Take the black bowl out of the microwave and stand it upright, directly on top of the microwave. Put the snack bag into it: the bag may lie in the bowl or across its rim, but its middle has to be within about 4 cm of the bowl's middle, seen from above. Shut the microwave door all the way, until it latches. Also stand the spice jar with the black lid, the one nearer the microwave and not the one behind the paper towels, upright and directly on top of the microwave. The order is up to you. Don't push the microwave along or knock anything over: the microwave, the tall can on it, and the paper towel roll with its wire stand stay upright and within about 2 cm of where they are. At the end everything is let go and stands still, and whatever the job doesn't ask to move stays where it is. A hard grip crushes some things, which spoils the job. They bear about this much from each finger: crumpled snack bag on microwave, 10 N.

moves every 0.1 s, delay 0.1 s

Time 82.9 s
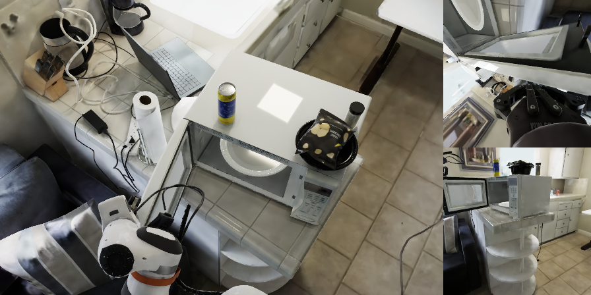C558 R437762361483575564453551428000e543714249

R539500486500498493500
R541500487500498493500
R543501488500498493500
R548501487500499492500
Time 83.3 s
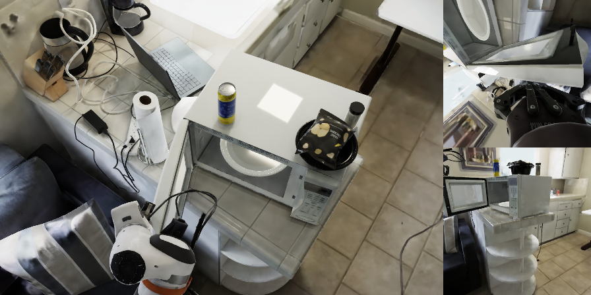C558 R448762356489577563455553428000e551717244

R540500490500498493500
R542500491500498493500e527519485
R544501492500498493500
R549501493500499493500
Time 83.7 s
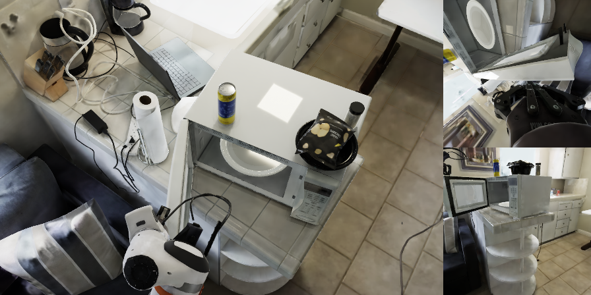C558 R460762353494578562457554428000e558721239

R540501495501498494500
R542500496501498494500
R544501497501499493500
R550501498501499492500
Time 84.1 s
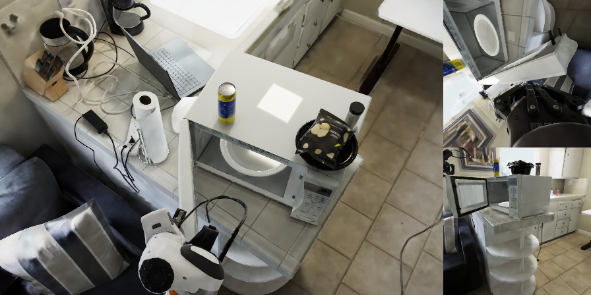C558 R472762351499578562458556428000e563725234

R541501500501499493500
R543500501501499493500
R544500503501498493500
R549500504501499492500e516519485
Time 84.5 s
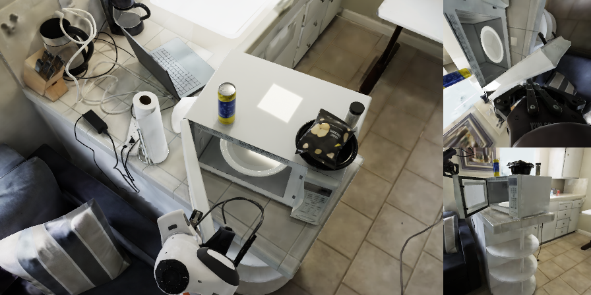C558 R484762351504578562460558429000e567729229

R540500504501498494500
R542501506501498494500
R543502509501498494500
R549504512501499493500
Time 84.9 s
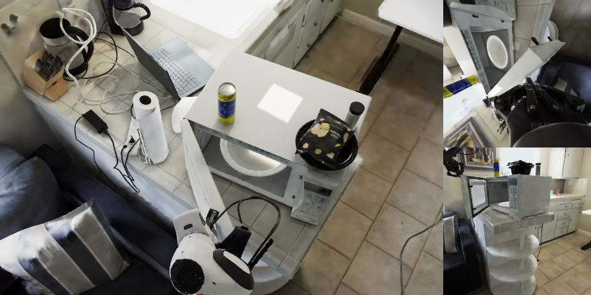C558 R496762352509578563462561430000e570732224

R540504511501498494500
R541504513501498494500
R542503515501498494500
R547503518501499494500
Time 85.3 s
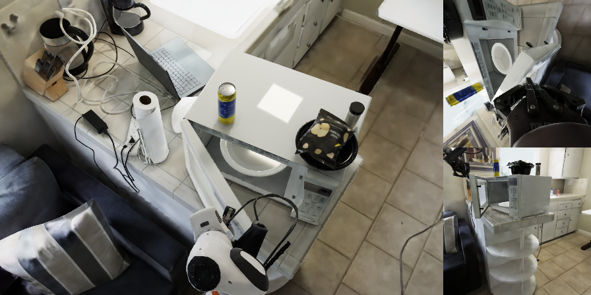C558 R507762354514576563464563432000e572735221

R539502516501498495500
R540500520502498495500
R541499523502498495500
R545499527503498494500
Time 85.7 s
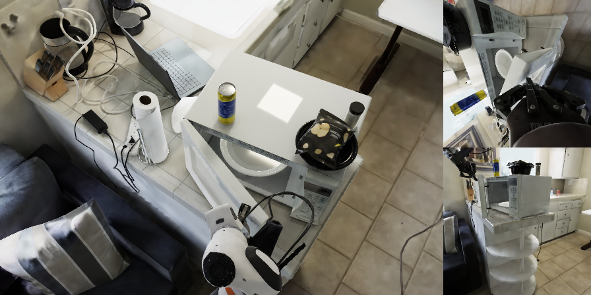C558 R519763357518575563465565433000e573737219

R537499524502498495500
R537499527503498495500
R538498530503498495500
R542498534504498495500
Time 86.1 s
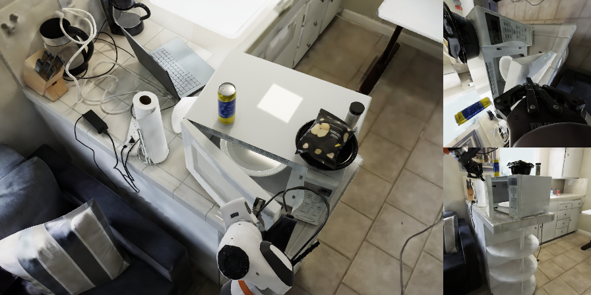C558 R529763362522573564467568434000e574739218

R535499529503497495500
R535499532503497495500
R535498535503498495500
R533498535503498495500
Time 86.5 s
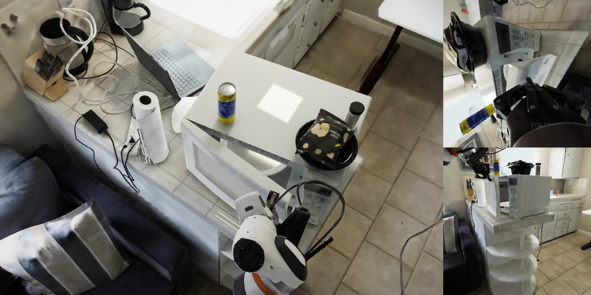C558 R539763368525571566468570437000e575740219

R532498537503498495500e502501520
R528498537503498494500
R524498535503497495500
R517498529502497495500
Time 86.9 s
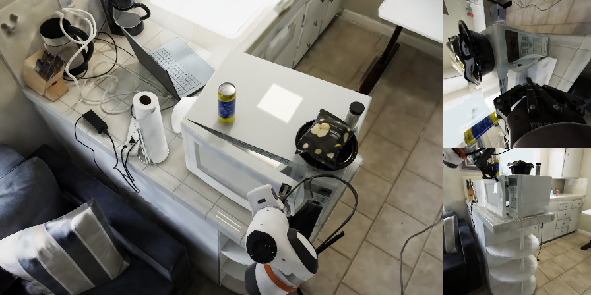C558 R548763375527568568469573439000e576741222

R515498526502497496500
R513497524502497496500
R513497523502497496500
R513497522502497496500
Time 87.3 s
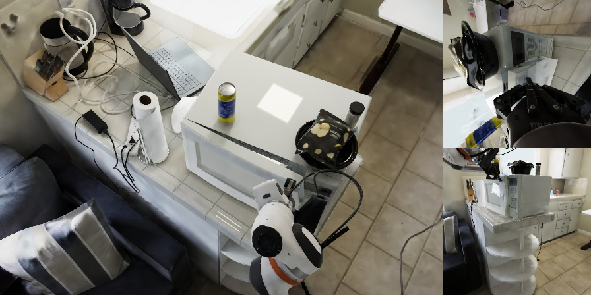C558 R552763379528567569469574440000e576742224

R512498522502498496500
R513498522502498495500
R515498523502498495500
R515498524502498495500
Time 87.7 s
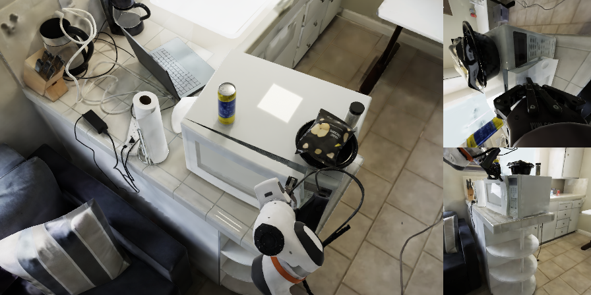C558 R553763380528566569470575441000e577742225

R515498522501498496500
R514498521501498496500
R513498520501498496500
R512498519501498496500
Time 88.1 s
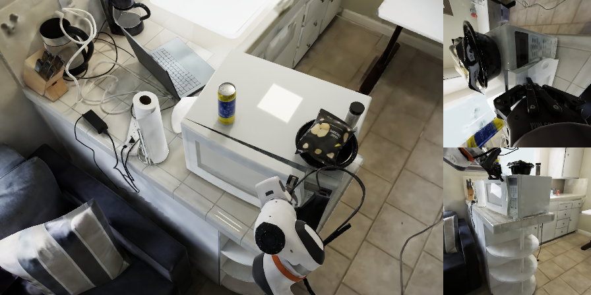C558 R553763381528566570470575441000e577742226

R512498518501498496500
R512498518501498495500
R511497516501498496500
R509497514501499496500
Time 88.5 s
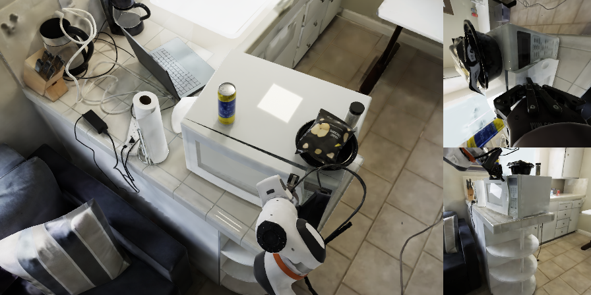C558 R554764383528566570471575441000e577742227

R508497512501499497500
R506497509
R504497506
R503497504
